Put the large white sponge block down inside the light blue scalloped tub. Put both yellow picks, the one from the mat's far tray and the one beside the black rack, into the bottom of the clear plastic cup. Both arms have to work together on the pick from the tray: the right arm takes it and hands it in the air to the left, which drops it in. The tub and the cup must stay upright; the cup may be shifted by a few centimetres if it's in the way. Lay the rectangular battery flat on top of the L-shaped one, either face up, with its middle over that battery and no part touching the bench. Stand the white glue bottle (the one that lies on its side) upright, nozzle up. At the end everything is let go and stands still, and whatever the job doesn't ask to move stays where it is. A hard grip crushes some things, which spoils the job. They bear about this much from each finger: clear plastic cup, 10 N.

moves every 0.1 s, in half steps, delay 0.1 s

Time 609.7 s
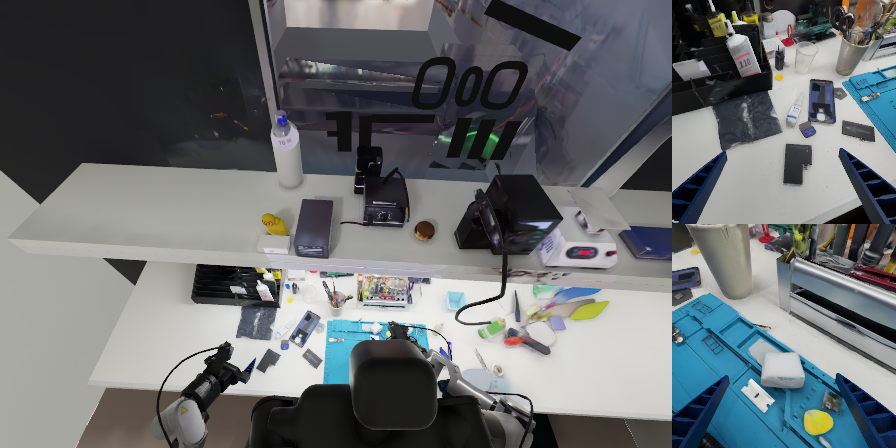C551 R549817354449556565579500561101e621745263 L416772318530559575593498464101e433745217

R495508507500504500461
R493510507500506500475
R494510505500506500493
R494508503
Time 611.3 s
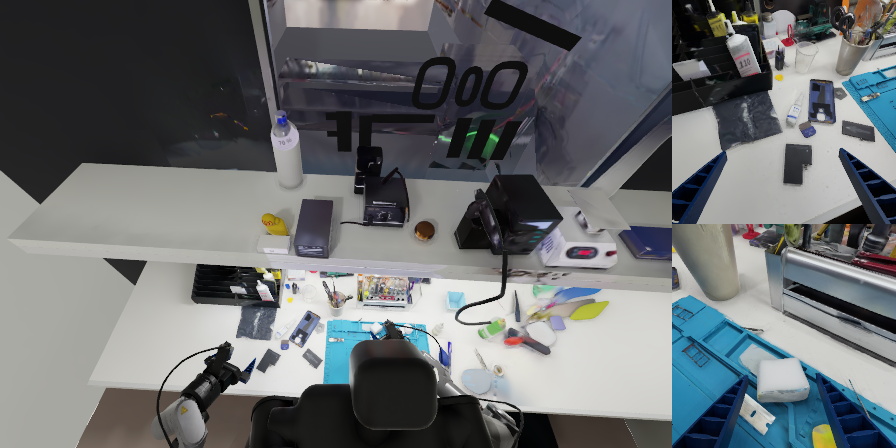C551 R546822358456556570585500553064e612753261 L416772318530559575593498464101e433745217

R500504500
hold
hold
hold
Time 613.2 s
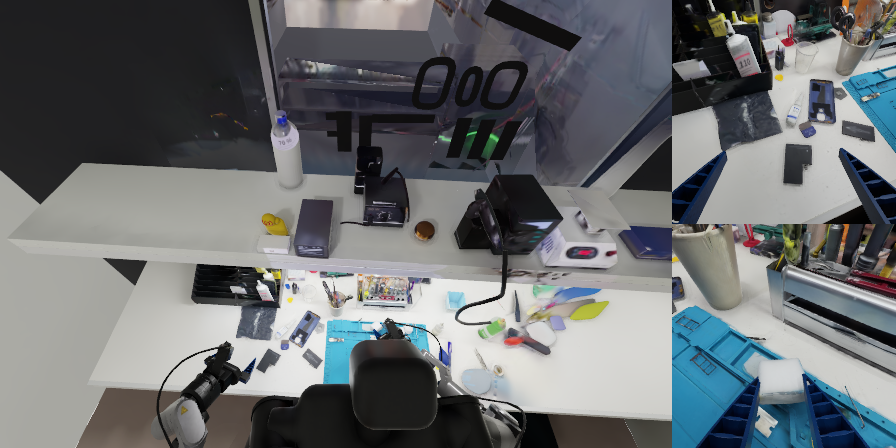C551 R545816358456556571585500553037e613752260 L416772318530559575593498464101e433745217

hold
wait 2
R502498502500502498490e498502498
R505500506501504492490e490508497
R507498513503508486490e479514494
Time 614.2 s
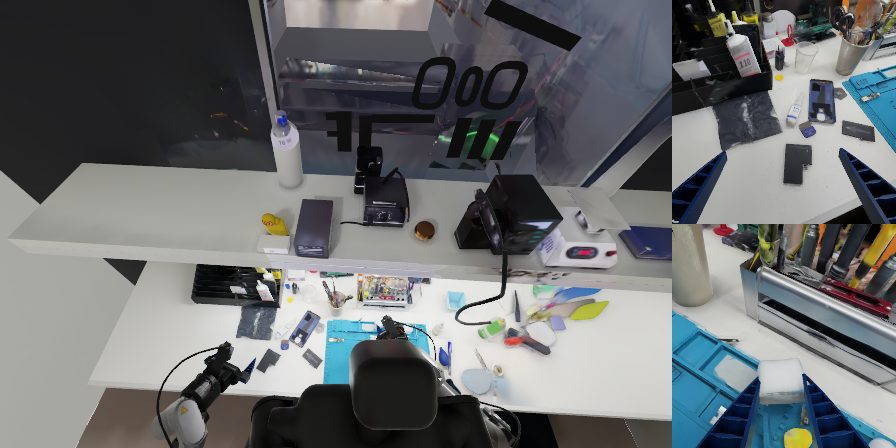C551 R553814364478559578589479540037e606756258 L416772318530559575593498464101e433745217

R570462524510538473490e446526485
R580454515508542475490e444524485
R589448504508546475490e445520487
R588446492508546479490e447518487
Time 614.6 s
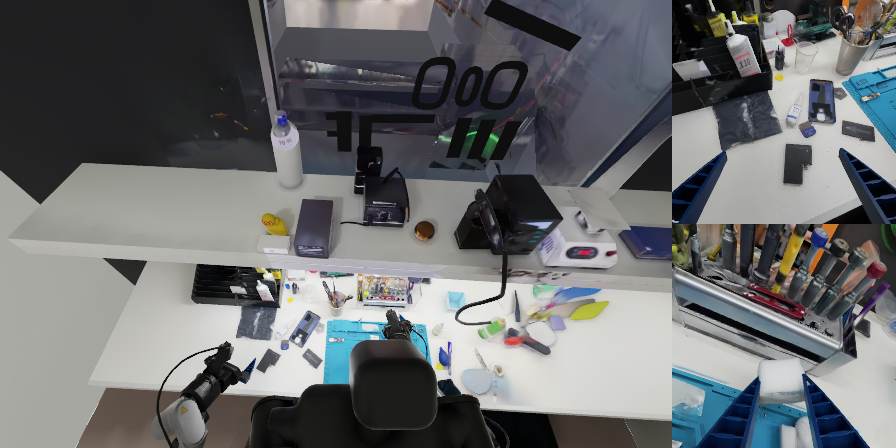C551 R570805367515554583590458511028e595761255 L416772318530559575593498464101e433745217

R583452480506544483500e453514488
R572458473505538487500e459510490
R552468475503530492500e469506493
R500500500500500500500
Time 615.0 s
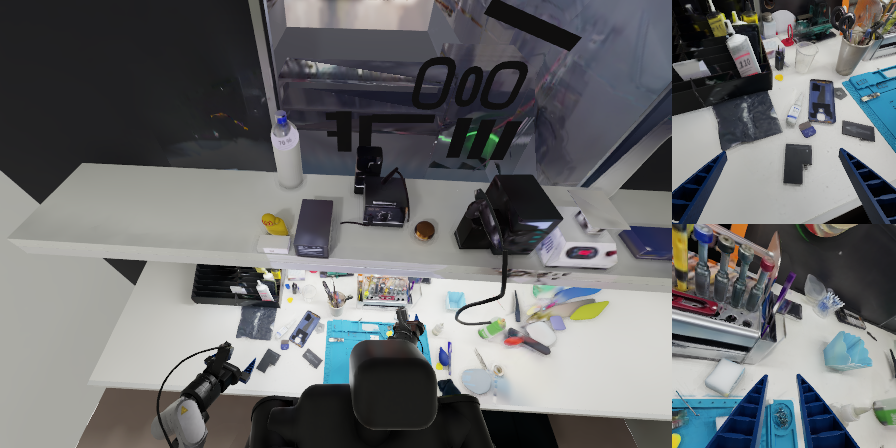C551 R585797363542548577585449485027e588763253 L416772318530559575593498464101e433745217

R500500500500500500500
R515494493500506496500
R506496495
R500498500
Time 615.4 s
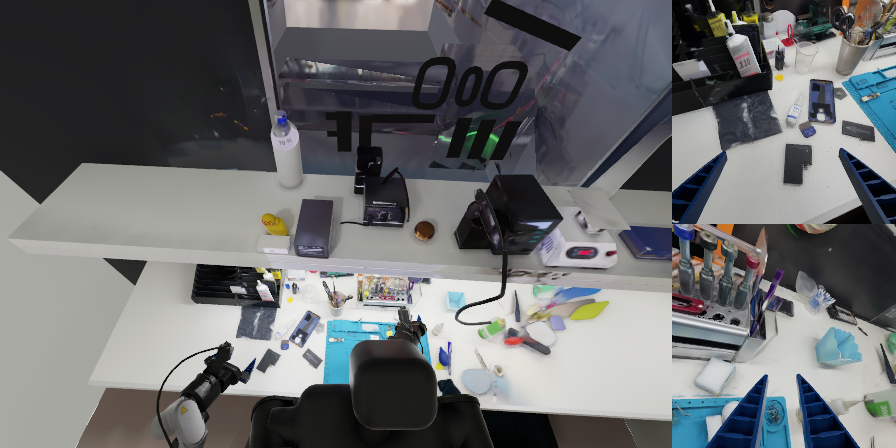C551 R585797363542548577585449485027e587763253 L416772318530559575593498464101e433745217

R500498500
R496510502499506508532
R491520507496510516532
R491516507495508513520
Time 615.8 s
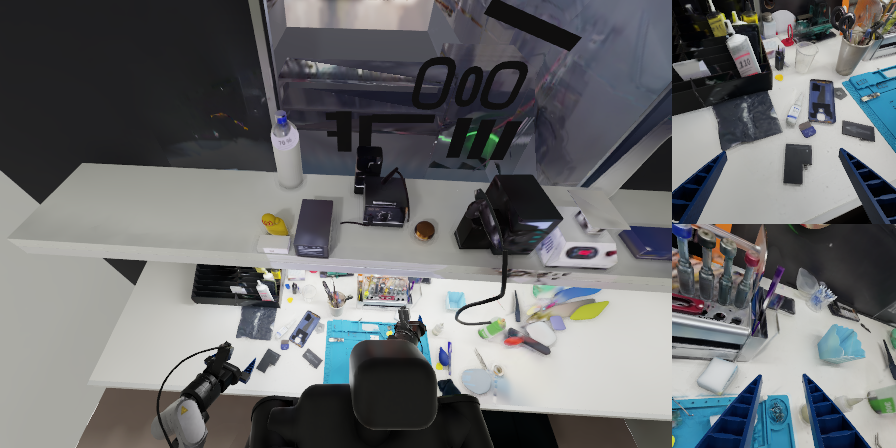C551 R584799363542552575587454483054e586764254 L416772318530559575593498464101e433745217

R491514507497508512500e511498533
R489522507496510516500e514498539
R487520513496510516500
R491512509497508512500
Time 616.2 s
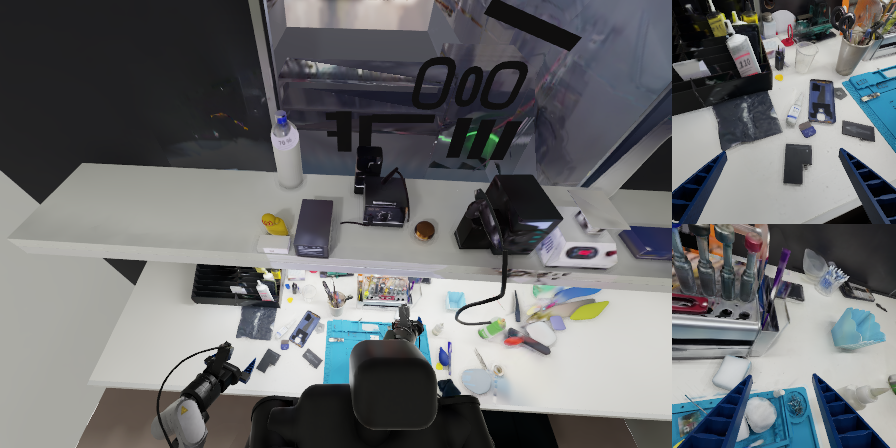C551 R582803364540559570591464478056e586764260 L416772318530559575593498464101e433745217

R491512507497508512500e507498528
R489520507496510516500e509496533
R487520513496510516500
R493514509497508510500
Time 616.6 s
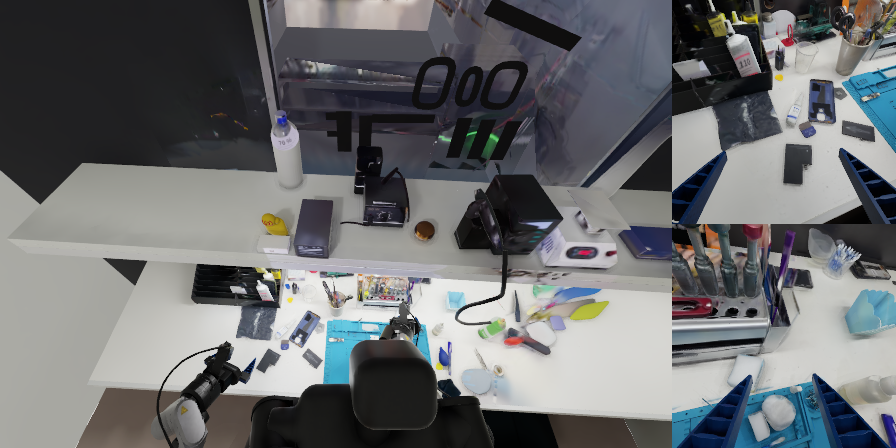C551 R580807366538565566593473473056e586763265 L416772318530559575593498464101e433745217

R493514507497508510500
R490518505495508514500e513494527
R491516507495508514500e517492531
R495512511497506510500
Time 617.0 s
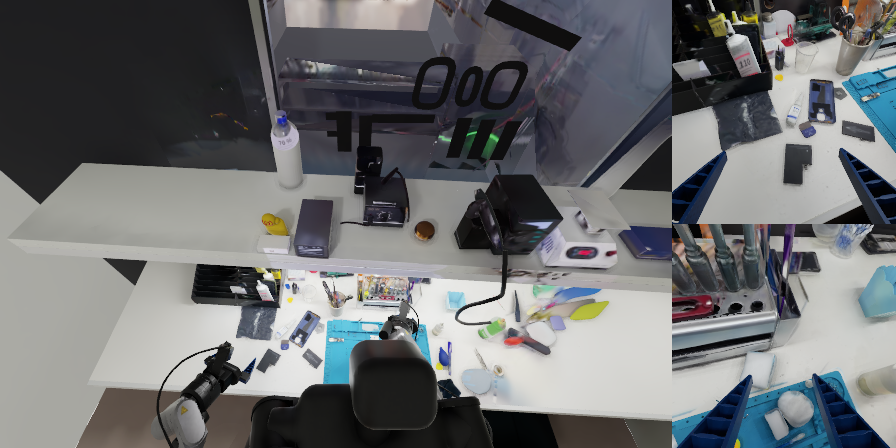C551 R578810367535571562593482468056e585763268 L416772318530559575593498464101e433745217

R495510507499506508500
R494508505499506508500
R492510505497506508500e512494521
R493510507497506508500e516492525
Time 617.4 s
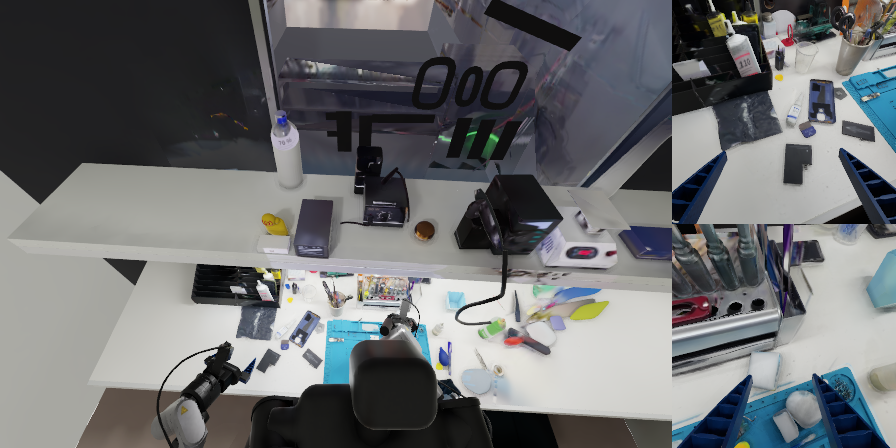C551 R576813367532574559593488464056e586762271 L416772318530559575593498464101e433745217

R497508508498502504500
R496508504499504506500
R496508502499504506500
R494506505499504506500
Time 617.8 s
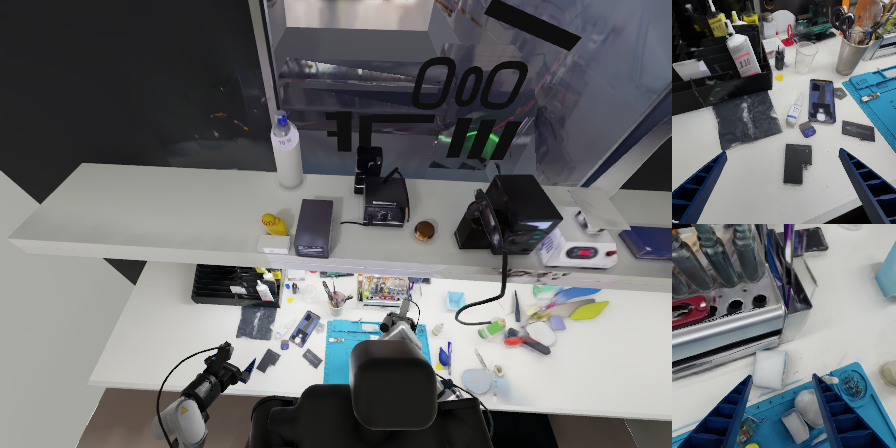C551 R575815368531576557592491462056e587761274 L416772318530559575593498464101e433745217

R494506503499504506500e511494515
R498504502e517492514
R502504504498500500500
R498506502498502504500
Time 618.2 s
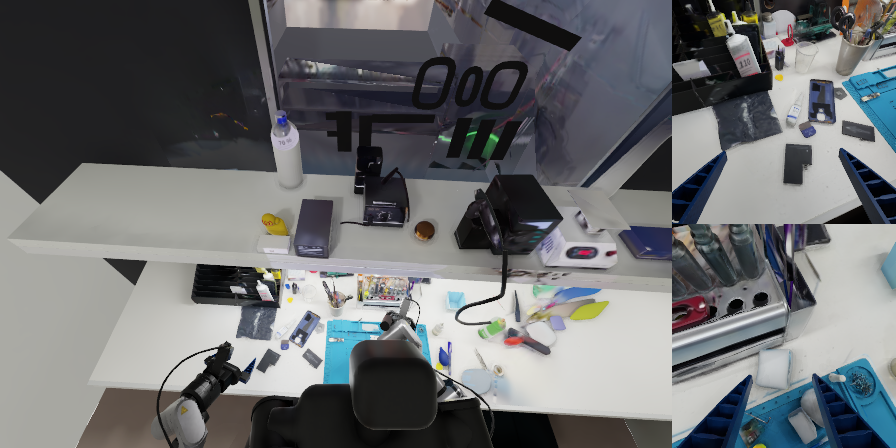C551 R574816369529578556592494461056e588761276 L416772318530559575593498464101e433745217

R496504504498504504500
R496506502498504504500
R496506502499502506500e507496509
R496506502499502506500e511494511
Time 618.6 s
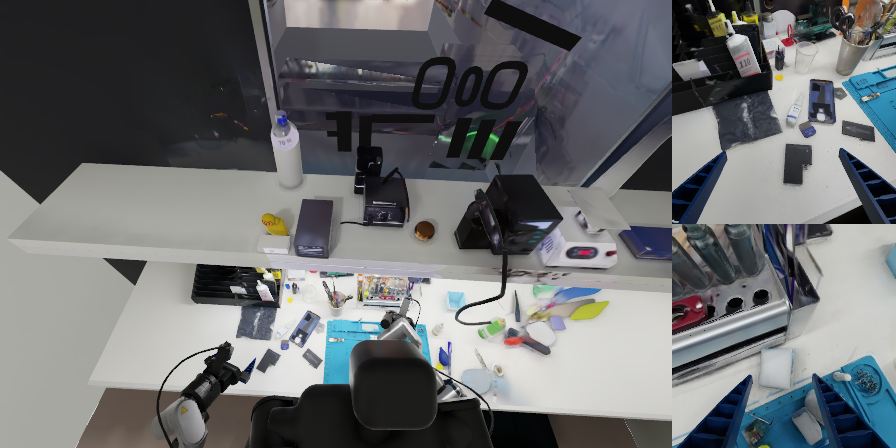C551 R573817369527580554591498458056e588760277 L416772318530559575593498464101e433745217

R500504504498502502500
R496506504498502504500
R496506502
hold
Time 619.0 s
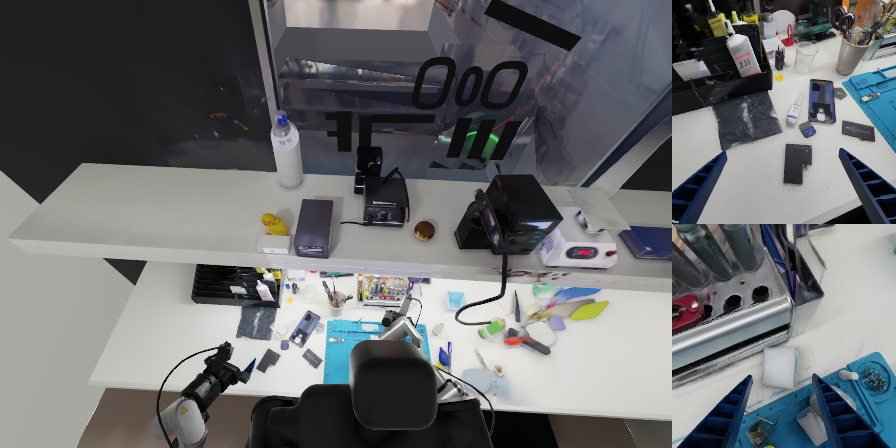C551 R573818370525581553590500457056e589760278 L416772318530559575593498464101e433745217

hold
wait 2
R502504504
R503508506
R503510506
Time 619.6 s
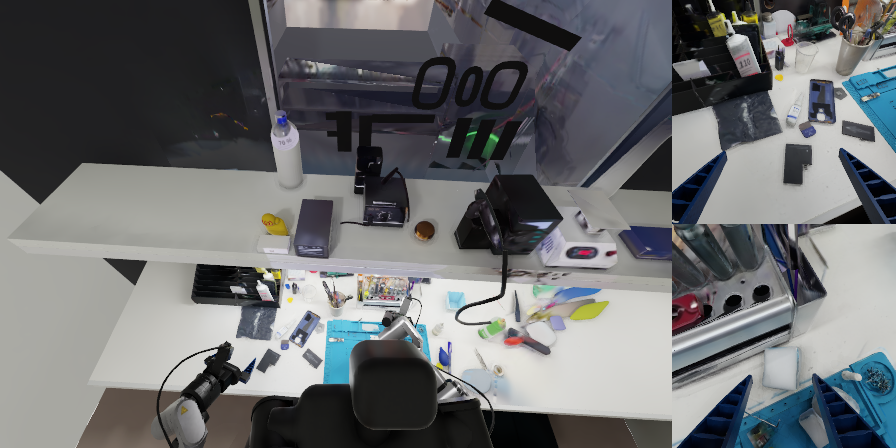C551 R573819370525581553590500457056e589760278 L416772318530559575593498464101e433745217

R503510506
R502510504
R502508504
R502506504e509494509
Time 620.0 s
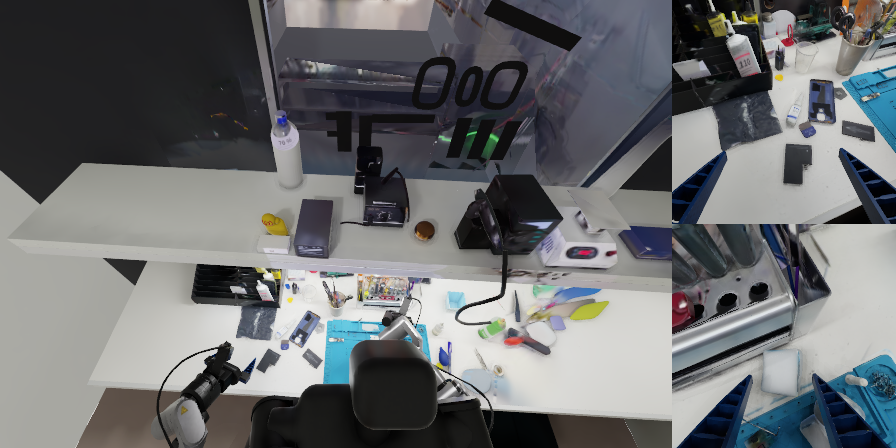C551 R574821371525581553590500457056e589760279 L416772318530559575593498464101e433745217

R502504504e511494511
R504506504
R502506502
R502508502
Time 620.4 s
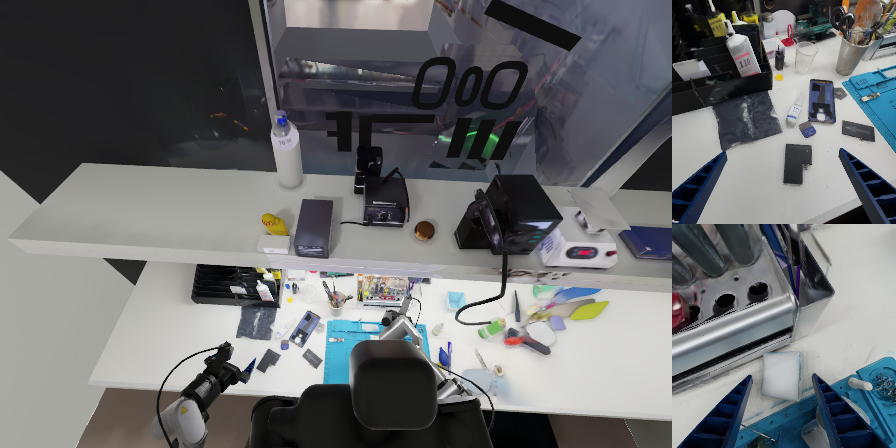C551 R574823372525581553590500457056e590759280 L416772318530559575593498464101e433745217

R502506504
R502506504
R500506504
R500508502
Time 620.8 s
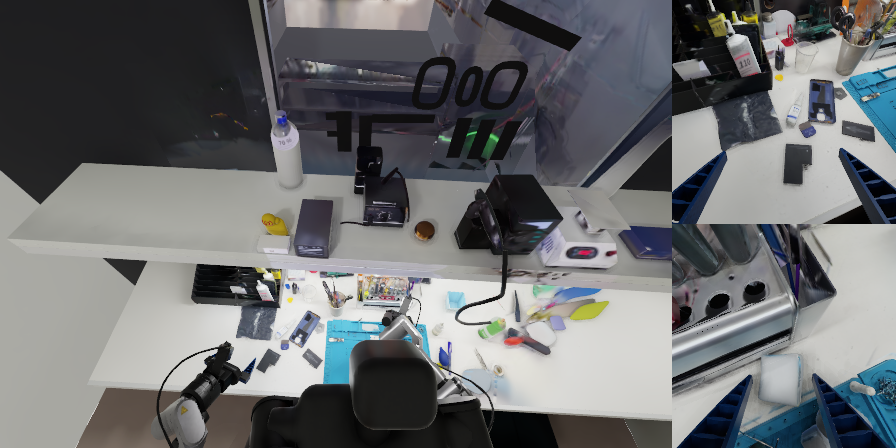C551 R574824373525581553590500457056e589759281 L416772318530559575593498464101e433745217

R500508502
R500506502
hold
hold
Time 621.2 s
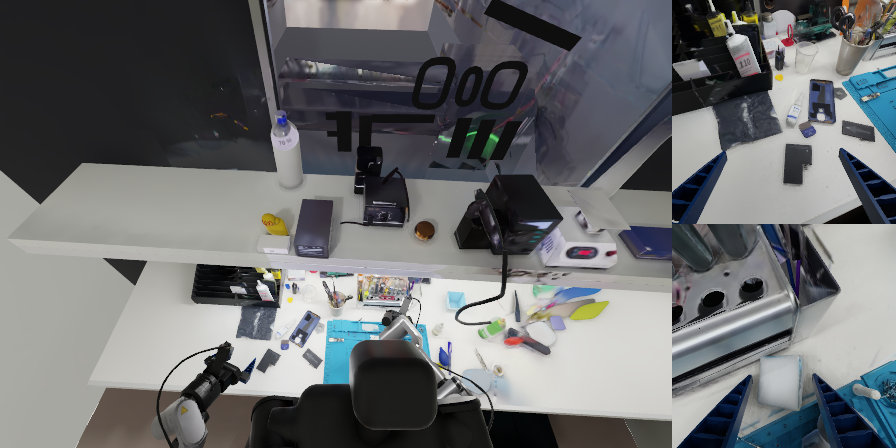C551 R575825373525581553590500457056e589759281 L416772318530559575593498464101e433745217

hold
hold
R500500500500502500466
R500500500500502500466
R502500500500500500478
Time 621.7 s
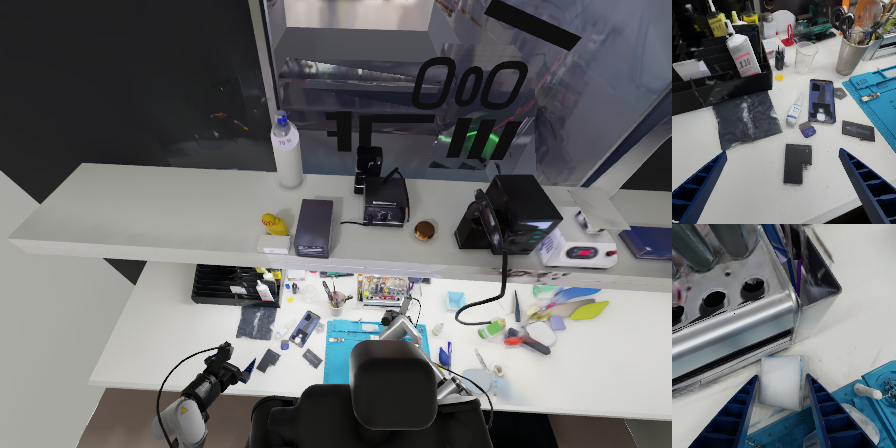C551 R574825373525581553590500457032e589759281 L416772318530559575593498464101e433745217

R502500500500500500491
R502500500500500500491
R502500500500500500491
R501490494
R501478490
R501474490
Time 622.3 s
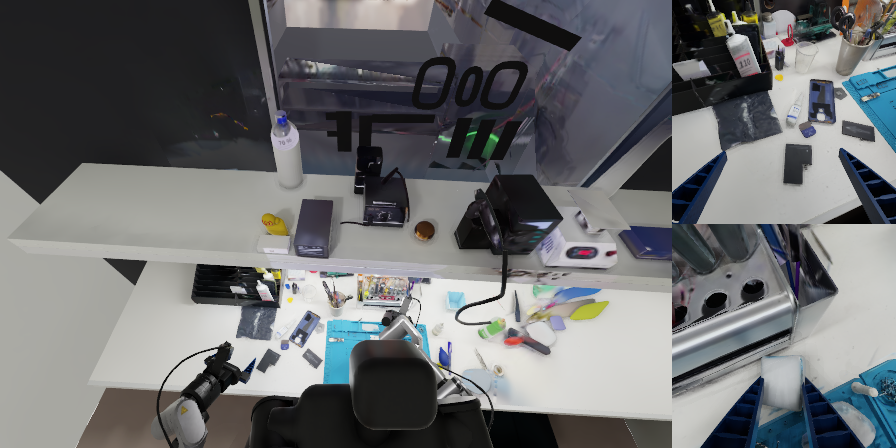C551 R574823372526581553590500457032e590759281 L416772318530559575593498464101e433745217

R501484494
R501484492
R501478490
R501472490
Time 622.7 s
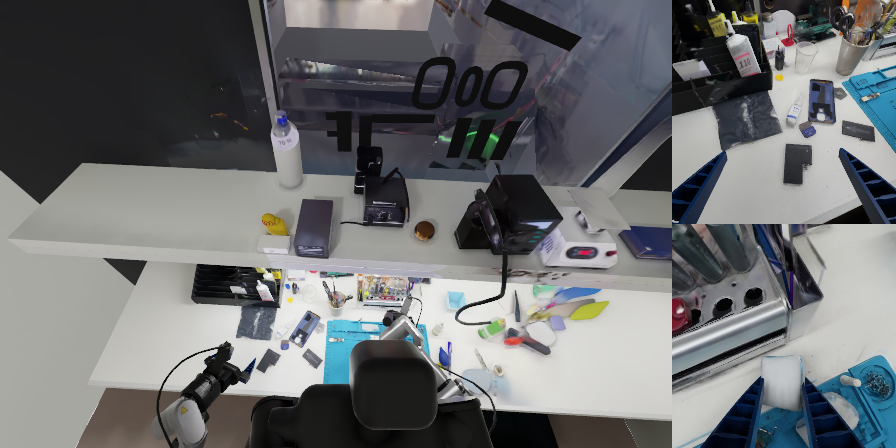C551 R574819370526581553590500457032e591759279 L416772318530559575593498464101e433745217

R501482494
R500494498
hold
hold
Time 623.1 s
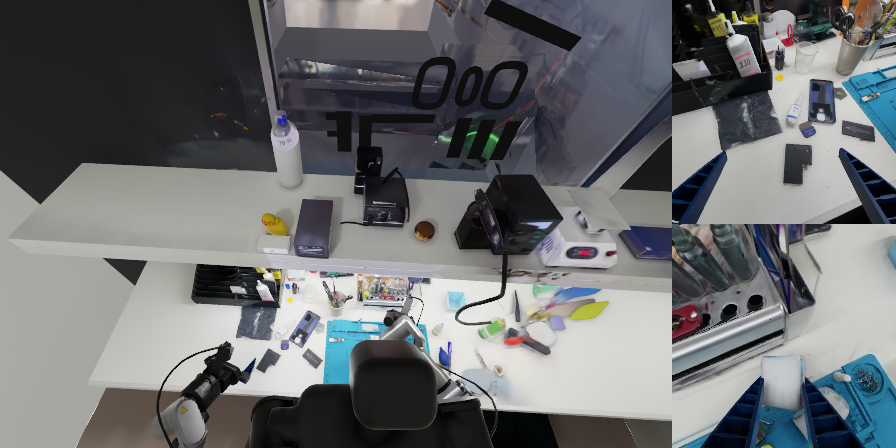C551 R574816370525581553590500457032e590759279 L416772318530559575593498464101e433745217

hold
R526480500501506492490e492504497
R581438490500520474490e473510492
R622412469495532464490e457514488
R601430459494532474490e463512487
R544472474497518492490e483506494
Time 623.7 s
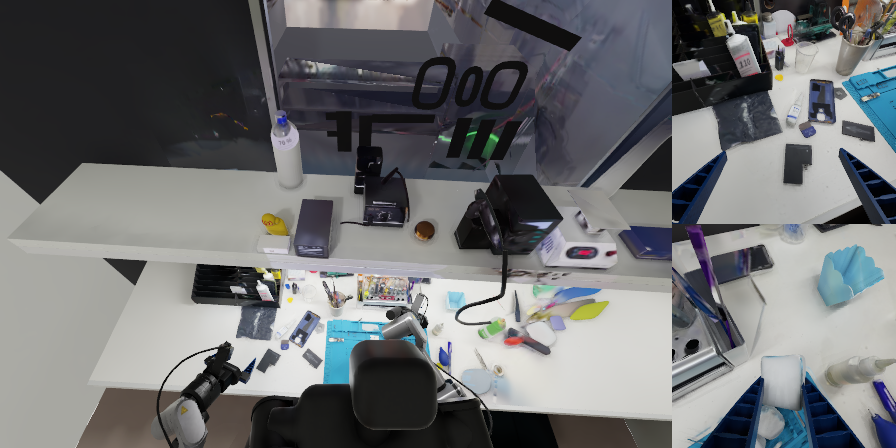C551 R595802364551574544579480442032e586761278 L416772318530559575593498464101e433745217

R505496493
hold
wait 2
R509498507502502500490e500500504
R537490527508510497490e497496516
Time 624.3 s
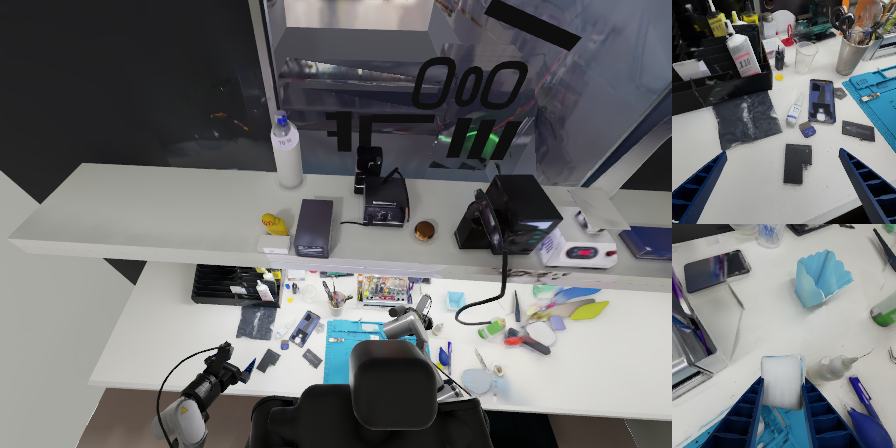C551 R596802364552574543578480440032e585761278 L416772318530559575593498464101e433745217

R573478551514520495490e495490535
R603468567516528495490e493482551
R621466569518534496490e492476561
R626470563518536498490e488472565
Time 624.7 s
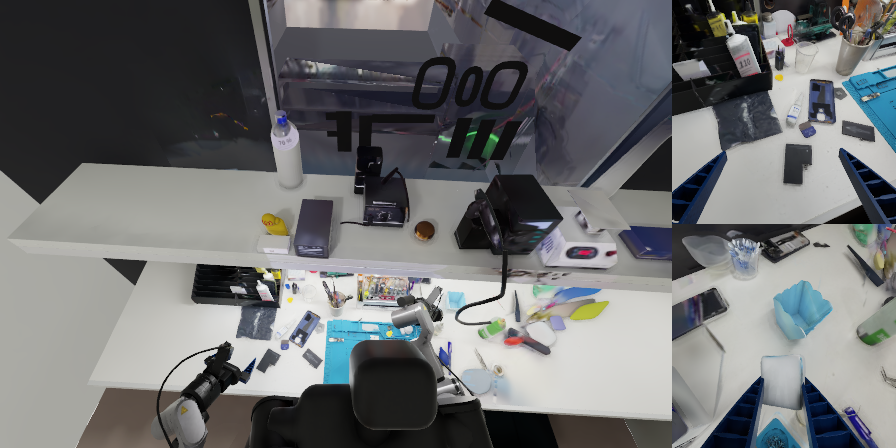C551 R616797376562567540564485425032e584758286 L416772318530559575593498464101e433745217

R619482551516534503490e486466566
R600498539513532507490e486464564
R577514529509526511490e485462560
R547524526507518513490e487464551
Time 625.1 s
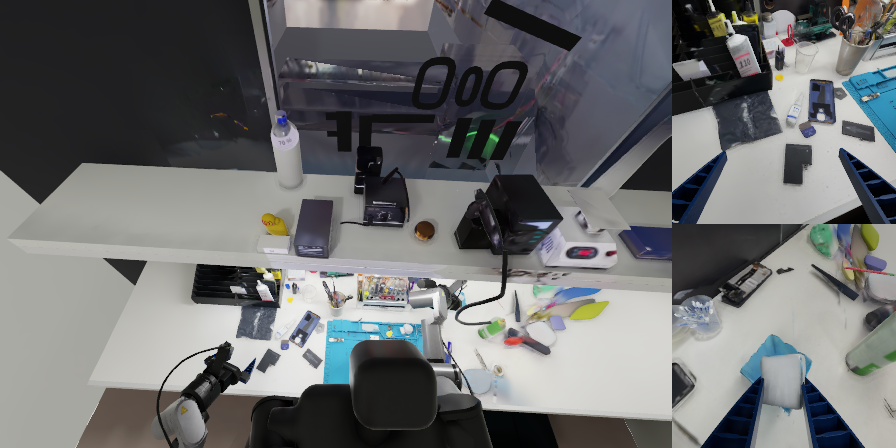C551 R638796384568566531546494412032e581751298 L416772318530559575593498464101e433745217

R522530520505514514490e488466543
R505526516503510512490e489472533
R497516512501504510490e494482521
R497506506e497492508
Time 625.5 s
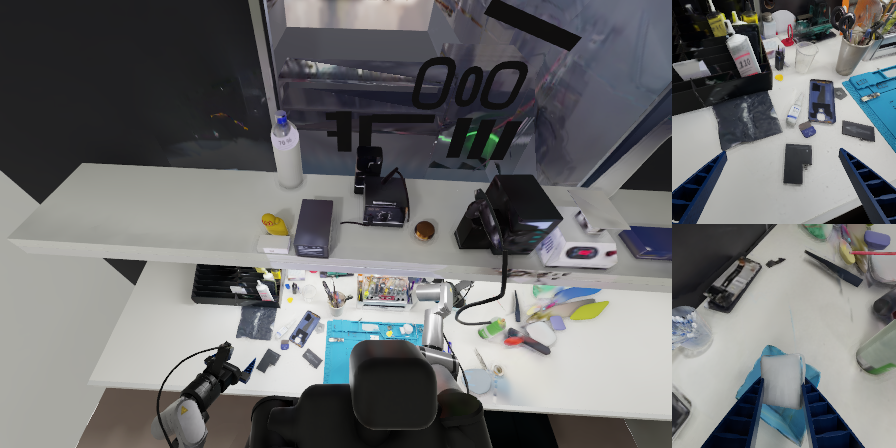C551 R641801387565571528540500408032e579746304 L416772318530559575593498464101e433745217

hold
hold
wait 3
R500510504e502496504
R500538504498500504490e511488511
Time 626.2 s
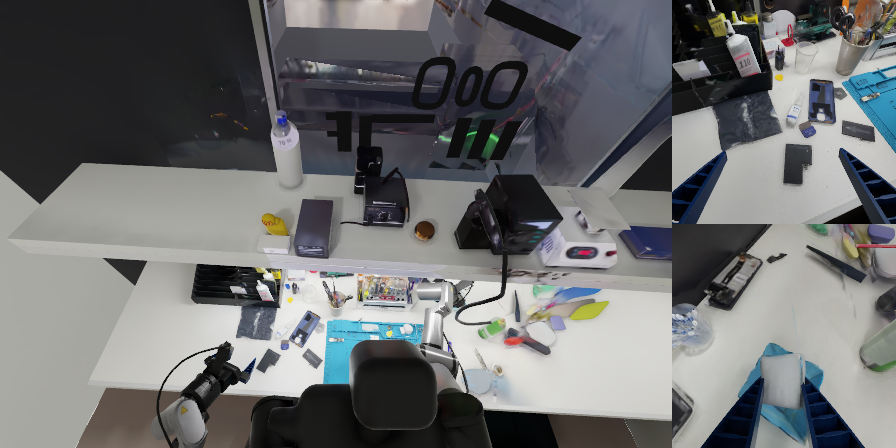C551 R640802388564571529540500409032e580745306 L416772318530559575593498464101e433745217

R504560498495500509490e517482514
R504550496497500506490e515484513
R502522496e509492505
R502504498
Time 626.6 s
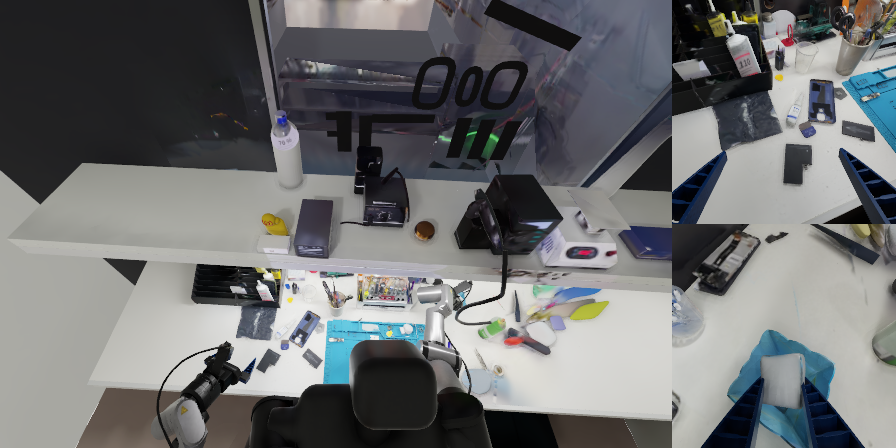C551 R640811387561574527541500409031e581743307 L416772318530559575593498464101e433745217

hold
R504502498
hold
hold
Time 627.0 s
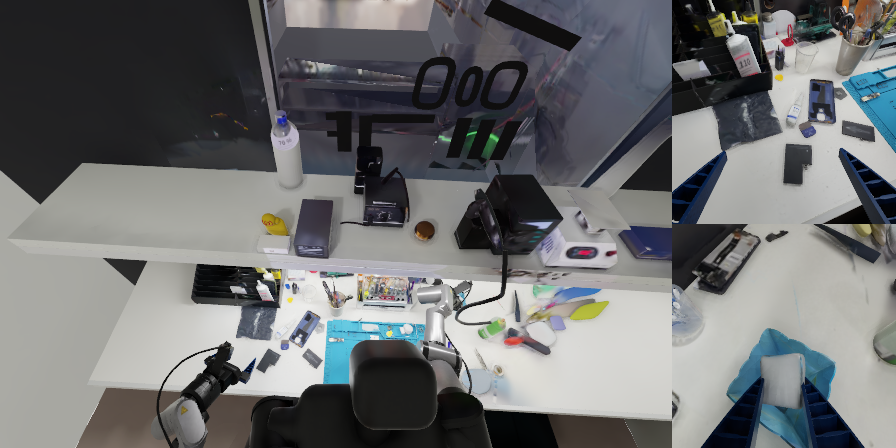C551 R640811387561574527540500409031e582743307 L416772318530559575593498464101e433745217

hold
hold
hold
R500500500500500500519
R500500500500500500519
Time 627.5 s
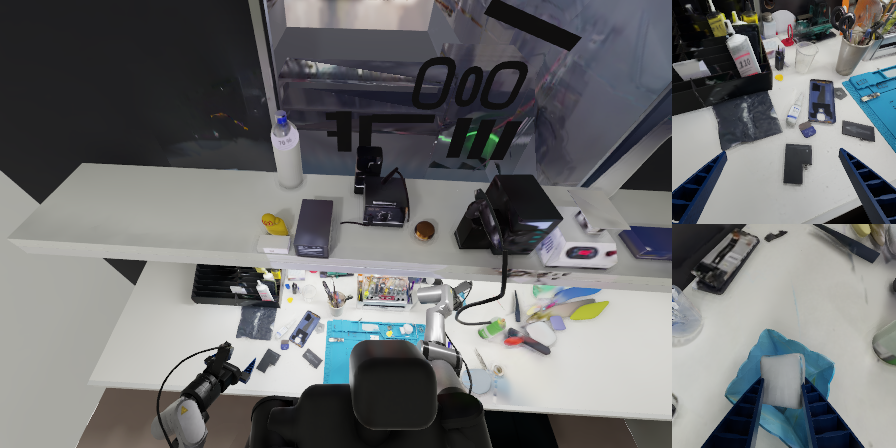C551 R641811387561574527540500408036e582743307 L416772318530559575593498464101e433745217

R500500500500500500513
hold
hold
hold
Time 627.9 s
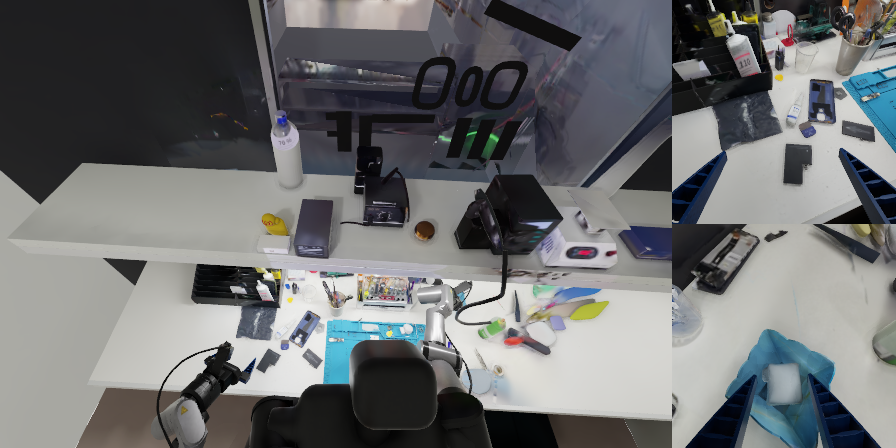C551 R641811387561574527540500408048e582743307 L416772318530559575593498464101e433745217

hold
R498488500
R496476498
R492472499
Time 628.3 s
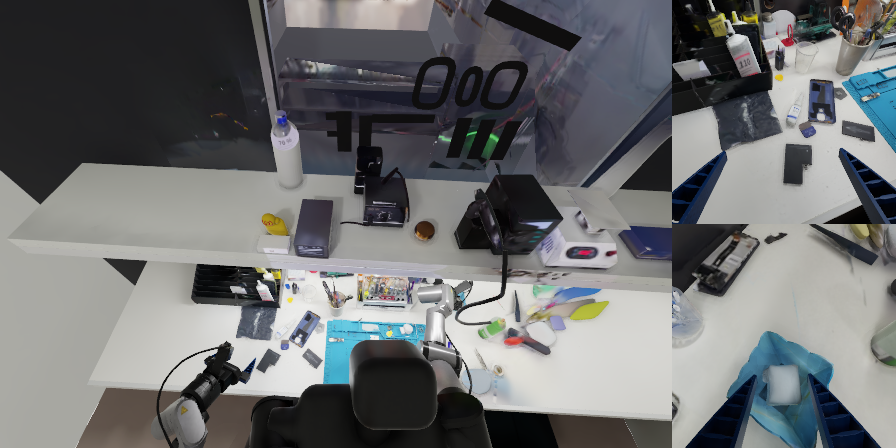C551 R641808387562574527540500409048e581744307 L416772318530559575593498464101e433745217

R494484497
R494484497
R493480495
R492474497e511506493
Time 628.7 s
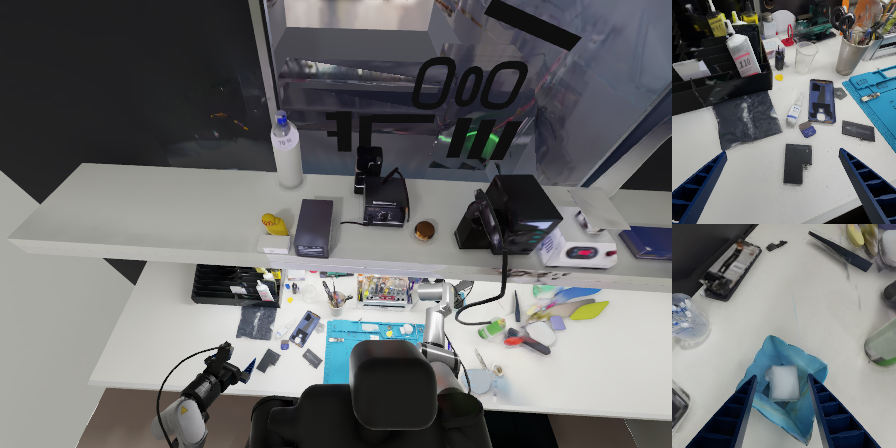C551 R639804387562574527540500409048e581745306 L416772318530559575593498464101e433745217

R496482496e518504494
R504490498
hold
hold
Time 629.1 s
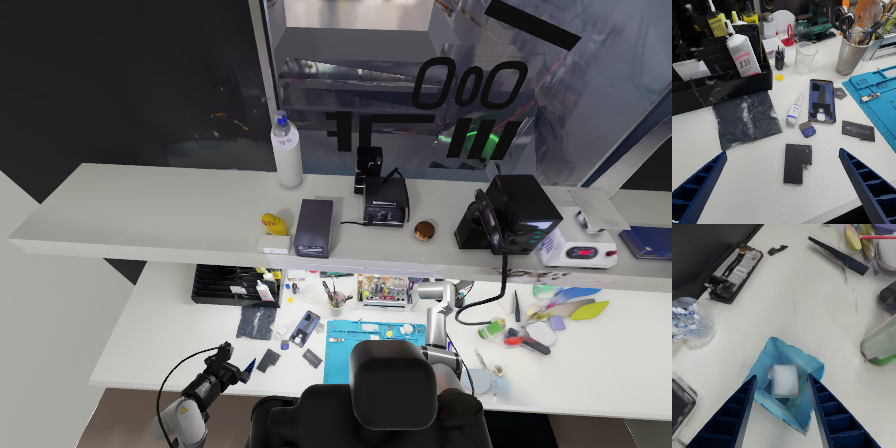C551 R639801387561574527540500409048e582746305 L416772318530559575593498464101e433745217

hold
R498498496498498500500e502500500
R491490493492492499500e503506494
R481480490486482495500e505510487
R467472487481472494500e508518477
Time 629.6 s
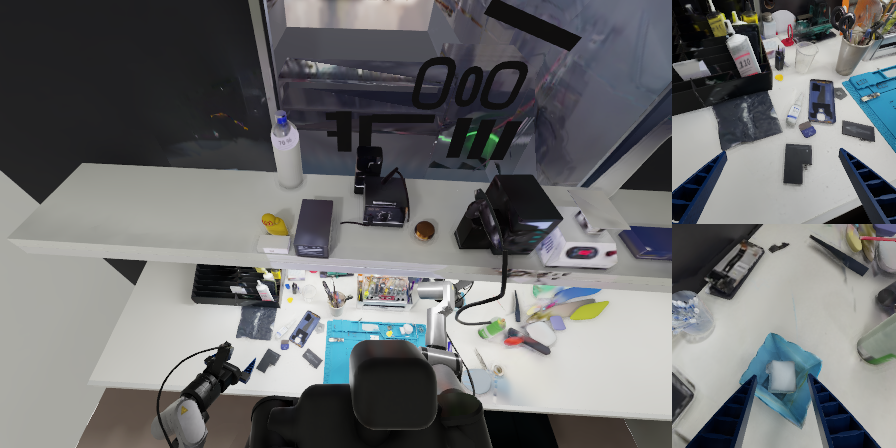C551 R636799385560575527546494412048e583747303 L416772318530559575593498464101e433745217

R448474481477464494500e509524471
R431478474473456492500e509526465
R412484466469448495500e508526461
R404492459470444497500e510524461
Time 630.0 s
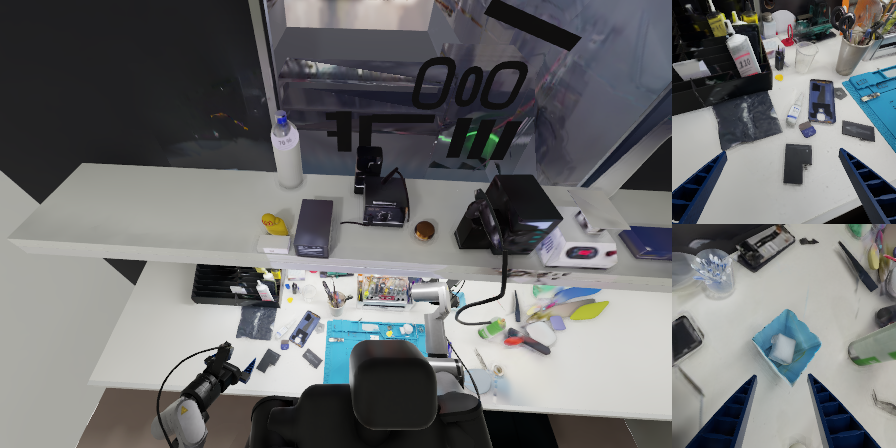C551 R622795380554579530571476434048e584751297 L416772318530559575593498464101e433745217

R403496453472446497500e511522463
R413502452474452496500e507518467
R432504458478460498500e504514476
R459502472488476499500e504508484
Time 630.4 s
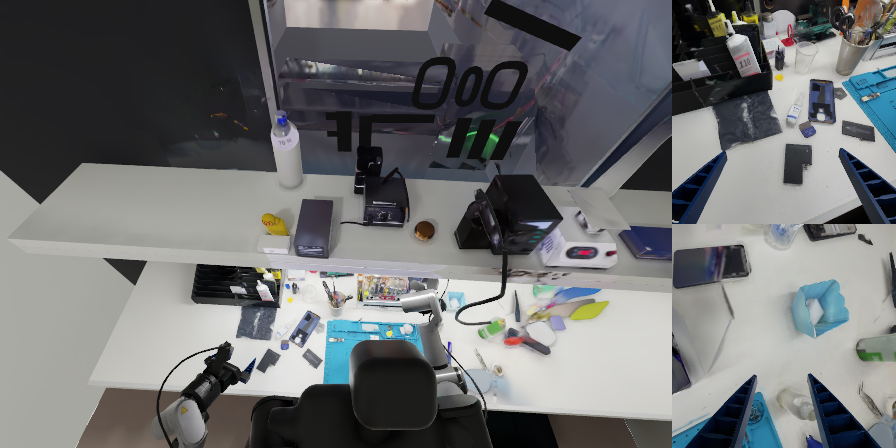C551 R604795371544584531588466468048e586755291 L416772318530559575593498464101e433745217

R485500489496492498500e503504492
hold
hold
hold
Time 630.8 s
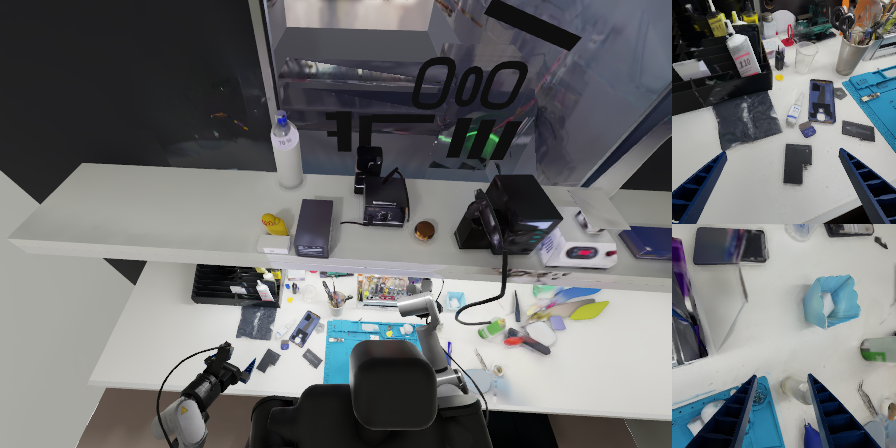C551 R602795369543585531589465472048e586756289 L416772318530559575593498464101e433745217

hold
R486514497498492504500e501504492
R443550489493474515500e504512474
R389590472488456527500e506522453
R353608447487446535500e504526437
R341602426486448539500e504524431
